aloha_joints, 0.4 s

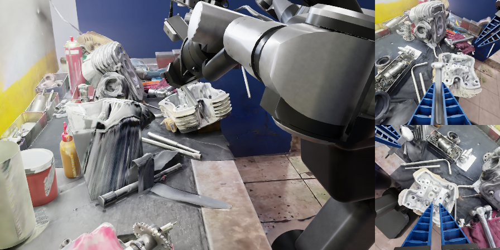R joints 58 -99 -101 -124 54 -84 85, 281 -278 199, 32 31 -90, 69 -72 0, 11. L joints -97 66 -66 -126 -92 -33 -128, 335 -101 174, 25 -81 -53, -87 -43 25, 12. Camera 401 735 432, -9 -91 -40, -100 10 0
[-1.696, 1.151, -1.151, -2.200, -1.606, -0.575, -2.227, 0.12, 1.008, -1.734, -1.767, -2.168, 0.940, -1.460, 1.480, 0.11]

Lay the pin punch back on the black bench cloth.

[-1.743, 1.122, -1.176, -2.207, -1.604, -0.657, -2.263, 0.00, 1.008, -1.734, -1.767, -2.168, 0.940, -1.460, 1.480, 0.10]
